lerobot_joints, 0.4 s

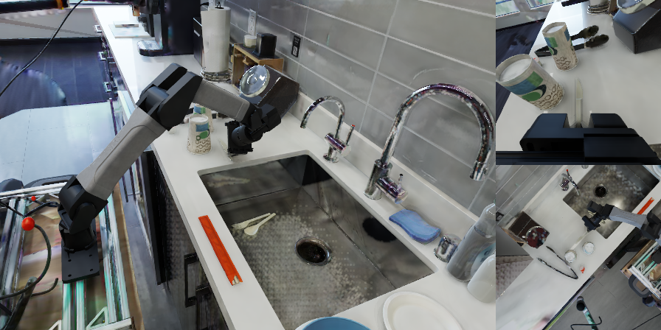R joints 17 140 109 -40 -50 -56, 452 254 13, -3 80 -60, 99 -7 -14, 7. Camera 92 -619 611, 36 75 -56, 92 -39 8
{"j1.pos": 17.4, "j2.pos": 140.0, "j3.pos": 109.1, "j4.pos": -40.1, "j5.pos": -50.4, "j6.pos": -55.7, "grip.pos": 9}

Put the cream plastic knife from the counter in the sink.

{"j1.pos": 16.4, "j2.pos": 135.4, "j3.pos": 110.2, "j4.pos": -40.2, "j5.pos": -49.8, "j6.pos": -57.0, "grip.pos": 0}
